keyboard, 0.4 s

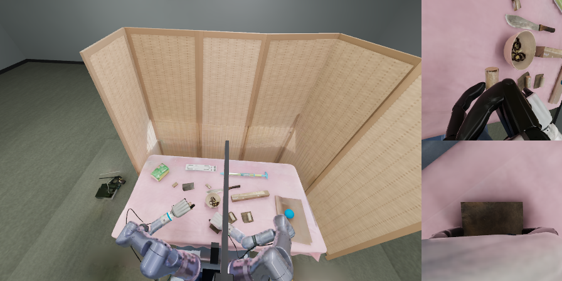R 67 1219 367, -8 99 -10, -79 0 62, 74, tips -13 82 129, -22 142 139, -28 80 91, -40 81 72, -56 80 65. L -115 1107 453, 56 81 17, 78 -59 22, 20, tips 28 95 108, 52 117 129, 42 81 77, 52 80 59, 66 80 48. Camera 1233, 1 72 70, 100 -2 0

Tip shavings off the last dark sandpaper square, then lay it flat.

R> d1 z12 thumb 0 -2 1 index 0 2 0 L> x20
